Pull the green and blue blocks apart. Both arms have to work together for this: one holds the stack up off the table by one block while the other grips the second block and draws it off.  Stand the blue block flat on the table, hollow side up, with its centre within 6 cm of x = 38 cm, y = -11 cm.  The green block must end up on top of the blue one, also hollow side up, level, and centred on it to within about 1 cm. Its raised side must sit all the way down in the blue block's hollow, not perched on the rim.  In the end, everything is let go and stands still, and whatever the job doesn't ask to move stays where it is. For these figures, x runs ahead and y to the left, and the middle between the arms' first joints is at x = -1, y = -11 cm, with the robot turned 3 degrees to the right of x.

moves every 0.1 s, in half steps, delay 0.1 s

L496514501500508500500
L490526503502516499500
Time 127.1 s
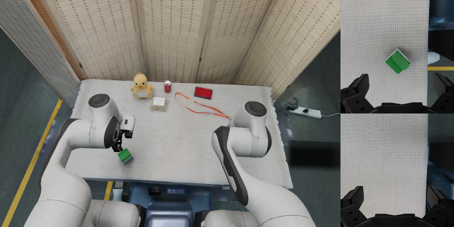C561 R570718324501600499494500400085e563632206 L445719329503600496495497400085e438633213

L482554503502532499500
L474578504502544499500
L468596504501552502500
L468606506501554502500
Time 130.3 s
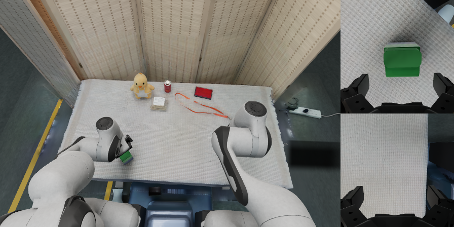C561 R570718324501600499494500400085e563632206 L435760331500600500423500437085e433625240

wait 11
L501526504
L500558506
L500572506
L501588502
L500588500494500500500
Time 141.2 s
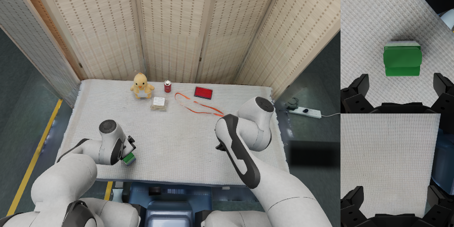C561 R556718331474597501494499400085e568629214 L439763330500600502428501430085e435625241

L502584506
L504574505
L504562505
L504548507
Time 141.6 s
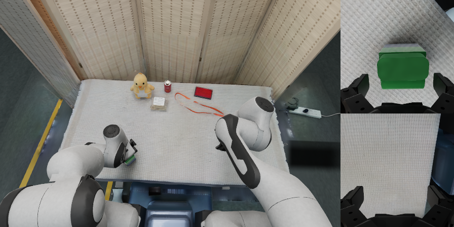C561 R556718331474597501494499400085e568629214 L439774329499600501428500431085e437624254

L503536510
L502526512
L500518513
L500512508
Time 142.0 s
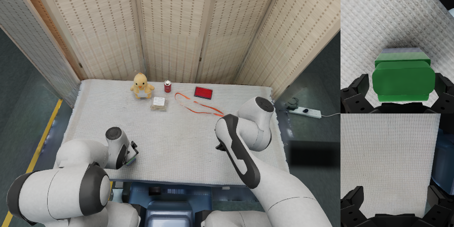C561 R556718331474597501494499400085e568629214 L439778329499600500428499431085e438625260

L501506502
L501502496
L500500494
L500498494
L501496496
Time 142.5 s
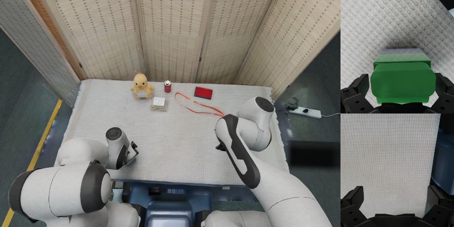C561 R556718331474597501494499400085e568629214 L439779328499600500428499431085e438625262

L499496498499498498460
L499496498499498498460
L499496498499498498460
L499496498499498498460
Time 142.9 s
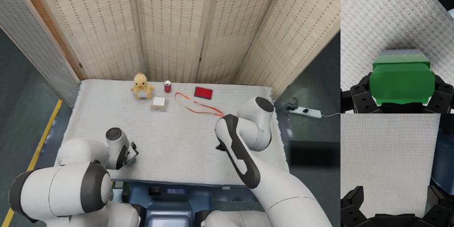C561 R556718331474597501494499400085e568629214 L439779328499600500428499431064e438625262

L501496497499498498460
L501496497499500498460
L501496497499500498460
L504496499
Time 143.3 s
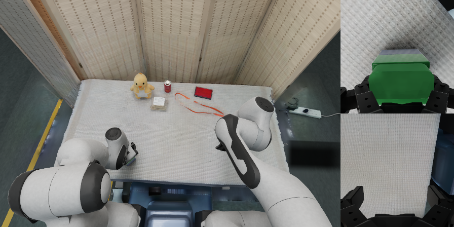C561 R556718331474597501494499400085e568629214 L439779328499600500428499431060e438625261

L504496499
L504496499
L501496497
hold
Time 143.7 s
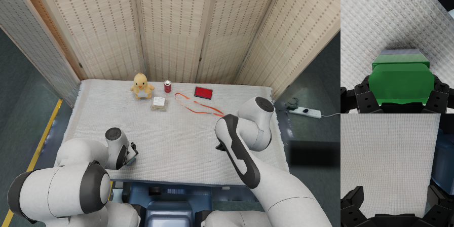C561 R556718331474597501494499400085e568629214 L439779328499600500428499431060e438625261

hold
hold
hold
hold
